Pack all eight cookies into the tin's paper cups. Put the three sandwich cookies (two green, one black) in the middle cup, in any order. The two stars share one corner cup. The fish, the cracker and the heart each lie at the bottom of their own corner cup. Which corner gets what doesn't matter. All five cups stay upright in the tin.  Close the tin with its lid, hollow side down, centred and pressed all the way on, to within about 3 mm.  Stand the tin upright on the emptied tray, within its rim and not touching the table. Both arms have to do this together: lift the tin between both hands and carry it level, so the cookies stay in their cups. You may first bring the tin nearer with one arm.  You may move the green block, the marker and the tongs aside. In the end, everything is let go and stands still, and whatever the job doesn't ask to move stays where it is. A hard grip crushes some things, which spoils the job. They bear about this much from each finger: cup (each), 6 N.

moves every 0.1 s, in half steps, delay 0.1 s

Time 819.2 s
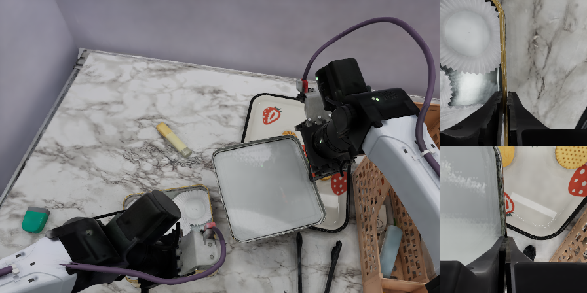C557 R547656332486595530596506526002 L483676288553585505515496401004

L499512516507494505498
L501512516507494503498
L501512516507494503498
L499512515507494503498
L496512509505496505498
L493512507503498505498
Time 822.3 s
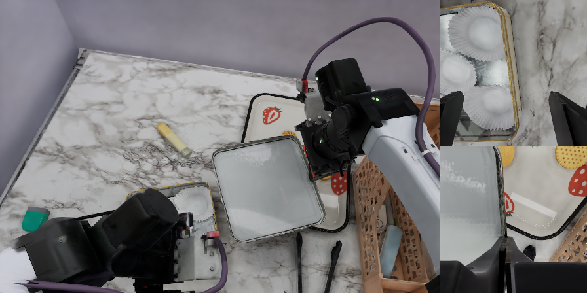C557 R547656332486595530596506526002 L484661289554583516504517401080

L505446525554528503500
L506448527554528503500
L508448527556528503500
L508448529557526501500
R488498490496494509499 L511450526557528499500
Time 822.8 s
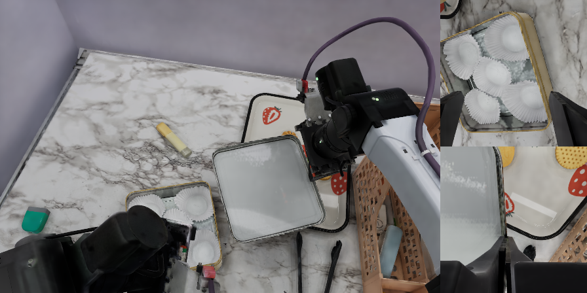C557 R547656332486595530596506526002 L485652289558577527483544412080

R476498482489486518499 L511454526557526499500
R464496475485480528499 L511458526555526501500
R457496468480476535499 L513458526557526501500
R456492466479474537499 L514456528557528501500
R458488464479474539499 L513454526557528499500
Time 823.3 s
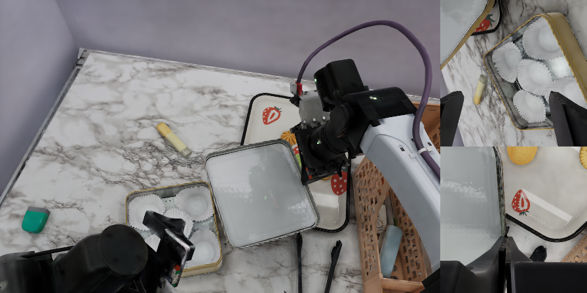C557 R542657330475594523593516532002 L486645291565567536468567434080

R458486462480474541499 L515450525557528499500
R459484459478474541499 L517448523556528497500
R471484467484480532499 L518450521556528497500
R481486477489486525499 L518450519556528497500
R490486482493492516499 L534460528553526497480
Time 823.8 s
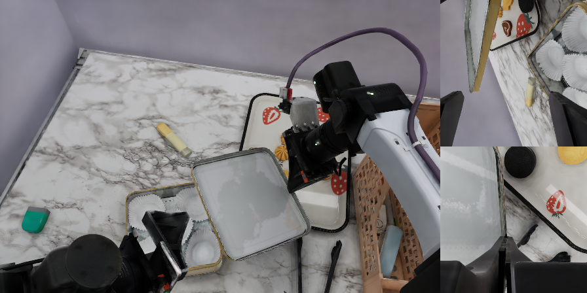C557 R535657325457590510584536541002 L487638293573555541457583464080

R495486485494496511499 L552470534548526496480
R500488488494498509499 L563488540534518497485
R500488488494498509499 L565502540522510496500
R500490492495498507499 L560506533513506495500
R501492494497498507499 L540496525508502490500
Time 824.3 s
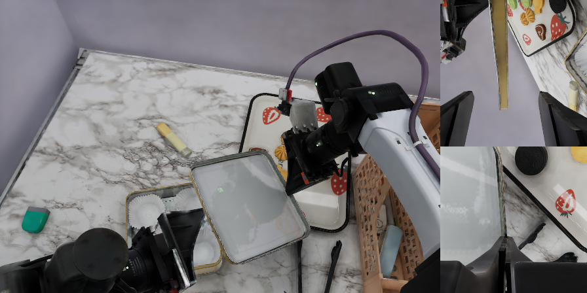C557 R535656324453588507581540542002 L494637297578548541452587488060

R499496496 L531490522508498488500
L527486521506498489500
L527496523504496491500
L525502521503496495500
L523498522503496493500
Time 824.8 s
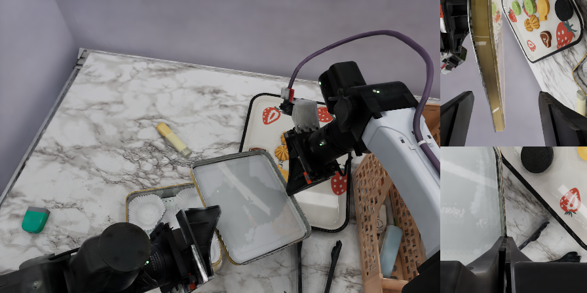C557 R534655323450587506580543542002 L499639299579547540453588491060

L521496522503496493500
L523496522504496491500
L518492521504496491500
L514488518504496491500
L509488514503496493500
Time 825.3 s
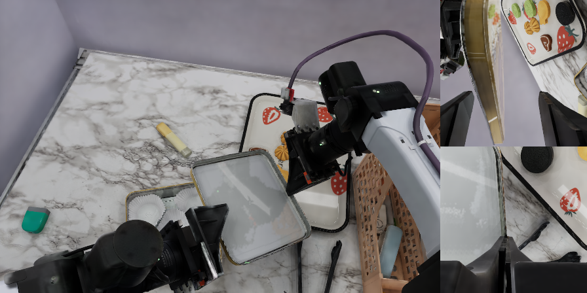C557 R534655323450587506580543542002 L502640301579547541453588491060

L507490513503496493500
L507492513503496495500
L507492513503496495500
L505494513
L502494510
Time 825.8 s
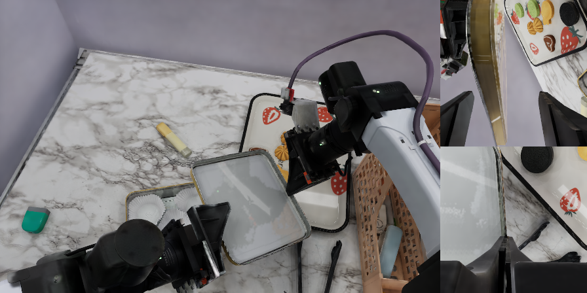C557 R534655323450587506580543542002 L503640301579545541454588491060

L499492506
L500496502
hold
hold
hold
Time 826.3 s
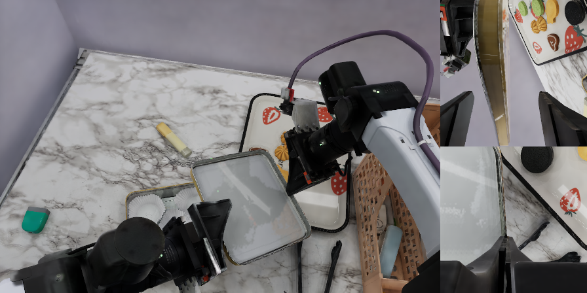C557 R534655323450587506580543542002 L503639302580544542456589492060

hold
L498500500498500500460
L498500500498500500460
L500500500498500500460
L500500500498500500478
L498502500498500500483
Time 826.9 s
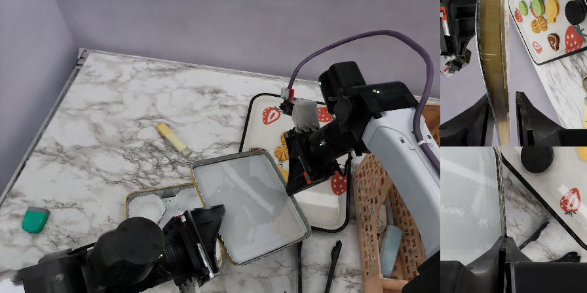C557 R534655323450587506580543542002 L504639302580543542456589492015

L498502500498500500489
L498502498498500500489
L498502500498500500489
R500500502502500498523
R500500502502500498523
R500500502502500498520
L504494499
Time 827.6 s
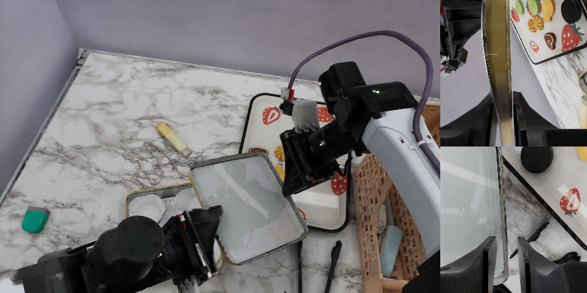C557 R534655323450587506580543542023 L503640303579545542454588491012

L504490499
L504490499
L504490499
R510480498 L504490499
R522462498 L504490499
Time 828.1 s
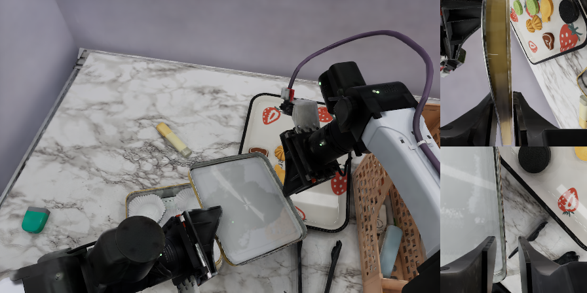C557 R535655323451587506580542542024 L503640303579546542454588490012

R531444500504502499540 L494488501
R538434505510504498540 L483486506
R534452516519510494540 L465484509
R527468523527514491523 L451484512
R520470531537518490518 L435496519500498502490
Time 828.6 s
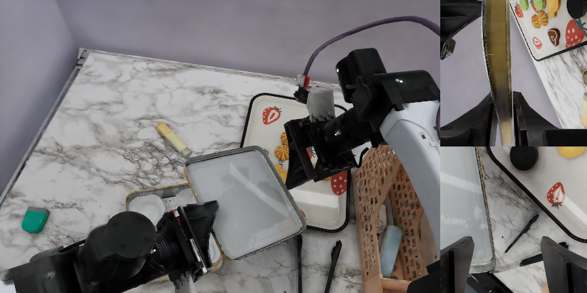C557 R540649326453587512583539540072 L500636304580542544458590490012

R516462540543520491507 L425510523499496504490
R511458545544520493500 L431524522498496509490
R510462549542518494500 L437532531497492507490
R508470549538518494500 L443538540497488505490
R507472545537518492500 L441544553496482501490
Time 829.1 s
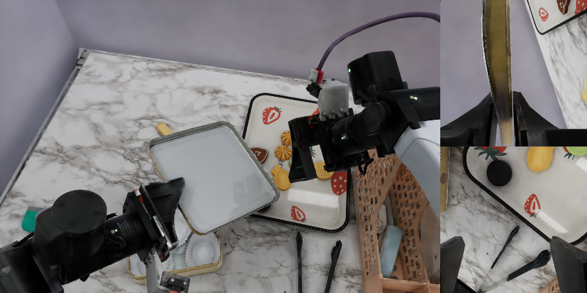C557 R544647329460587530588527538085 L488631311578537551464593489012

R502470538532514496500 L457536539498488500490
R501462536534514495500 L462522542501488496490
R498458539536514497500 L463518548502486491490
R500460539538516496500 L449522561502478489490
R497462533532512498500 L461522547500482492490
